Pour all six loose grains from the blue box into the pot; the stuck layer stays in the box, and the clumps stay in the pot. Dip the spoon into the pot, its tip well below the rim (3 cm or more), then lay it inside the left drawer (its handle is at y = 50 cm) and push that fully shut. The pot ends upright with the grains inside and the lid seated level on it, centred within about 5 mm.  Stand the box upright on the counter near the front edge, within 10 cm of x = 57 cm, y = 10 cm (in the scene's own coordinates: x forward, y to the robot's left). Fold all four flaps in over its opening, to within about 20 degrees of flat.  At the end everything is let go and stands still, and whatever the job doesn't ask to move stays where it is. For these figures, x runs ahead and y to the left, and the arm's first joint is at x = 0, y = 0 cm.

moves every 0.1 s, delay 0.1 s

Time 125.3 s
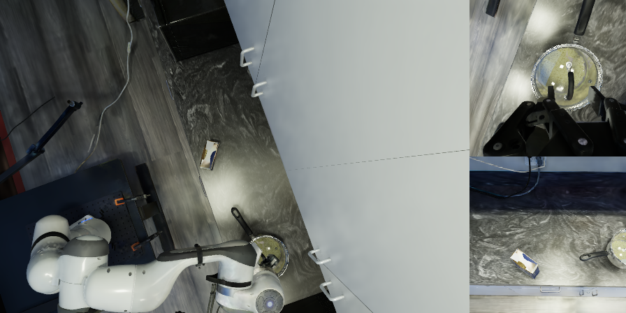C586 R516791173499600499572501569050e397714185

R405491519498504502500
R404495519499504500500
R404499520500504498500
R405504522500502497500
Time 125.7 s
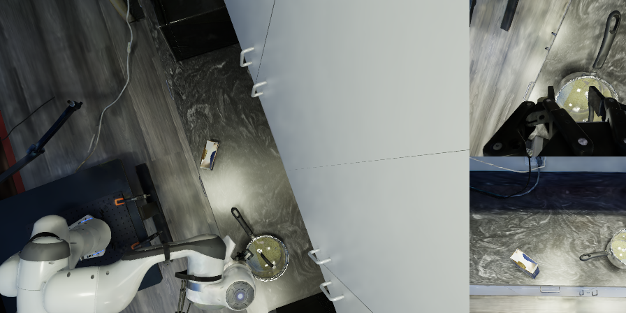C586 R493787179494600499573505568050e377702185

R406508524500500495500
R419510522500499494500
R430511519500499494500
R453509511499500495500
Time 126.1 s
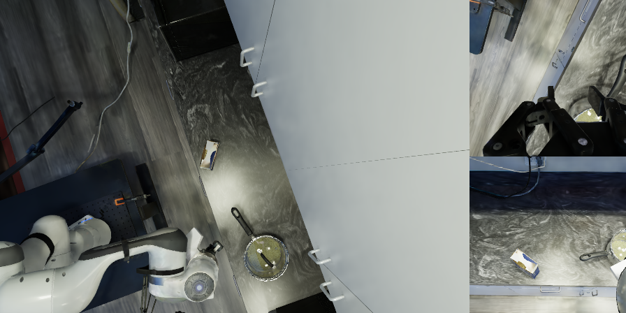C586 R470787186496600501572502569050e355696184

R472507505499502496500
R487505501498502497500
R495504499498503497500
R499503499498503498500
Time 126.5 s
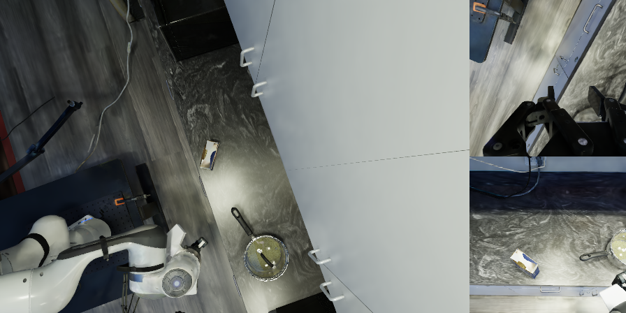C586 R461788188498600502571500570050e344695183

R500503499498503498500
R500502500498502498500
hold
hold
